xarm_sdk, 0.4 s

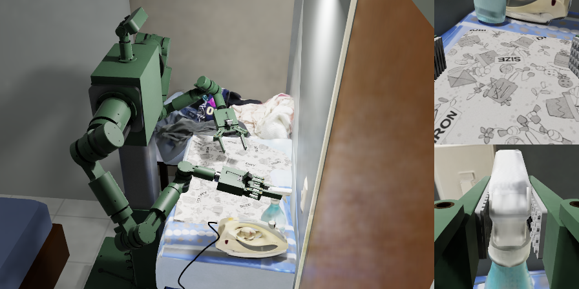R 579 -275 204, 98 -8 -19, -8 -100 -3, 20. L 406 45 154, 33 -88 -34, -93 -36 0, 84. Camera 497 -1560 1283, -9 82 -56, 99 10 0
right.set_servo_cartesian([579.4, -275.2, 203.9, -170.5, -78.7, -14.2])
right.set_gripper_position(197)
left.set_servo_cartesian([406.0, 45.2, 153.9, 179.6, -69.9, -68.8])
left.set_gripper_position(838)

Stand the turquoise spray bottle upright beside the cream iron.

right.set_servo_cartesian([579.4, -275.1, 199.3, -170.7, -78.7, -13.9])
right.set_gripper_position(148)
left.set_servo_cartesian([406.1, 45.0, 154.1, 179.7, -70.0, -68.9])
left.set_gripper_position(850)
